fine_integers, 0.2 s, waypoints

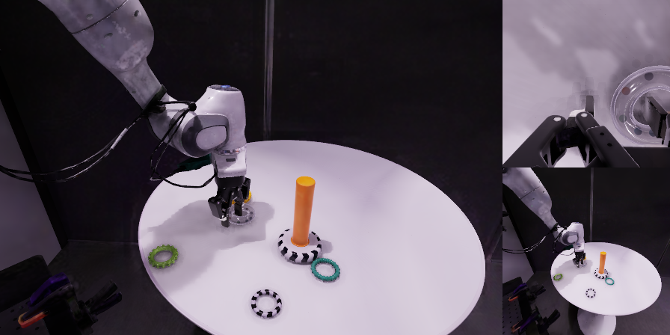R 593 19 18, -1 -2 -100, 98 18 -1, 48. Camera 186 -479 525, 61 63 -48, 72 -70 0
59255,1865,1824,20125,24033,-291,4829

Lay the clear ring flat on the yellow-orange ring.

59731,1965,1406,20187,24055,-64,761
